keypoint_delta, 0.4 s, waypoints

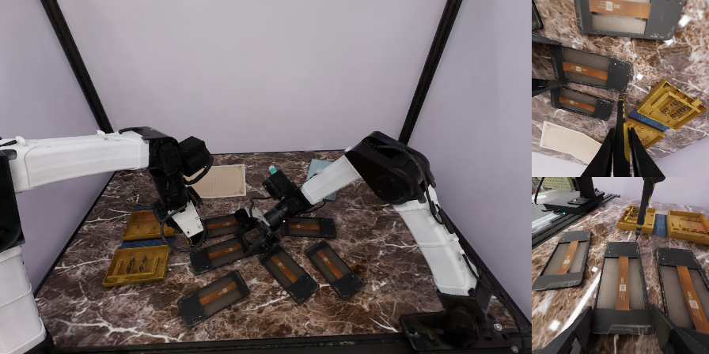R -71 606 455, -79 49 -37, -42 0 91, 73. L -211 507 433, -2 100 5, -80 1 -61, 15. Camera 622, -1 63 78, 100 1 0

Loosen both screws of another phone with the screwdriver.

R500500500495500511505500490 L501505503510500507486500489
